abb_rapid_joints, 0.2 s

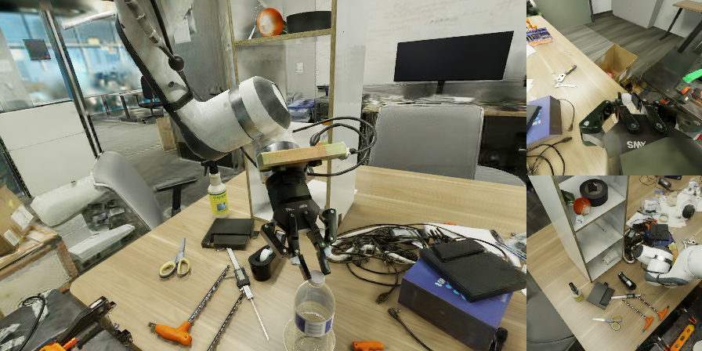R joints 4 24 -11 -123 -38 110 -32, 409 -206 254, -50 -60 -63, -77 64 0, 25. Camera 118 -332 563, 74 54 -41, 56 -83 -7
MoveAbsJ [3.7,24.4,-11.1,-123.1,-37.8,109.6,-32.2], vmax, fine, tool0;
g_MoveTo 25.2;

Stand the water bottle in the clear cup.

MoveAbsJ [4.0,26.4,-11.5,-123.3,-39.6,112.8,-28.9], vmax, fine, tool0;
g_MoveTo 0.3;
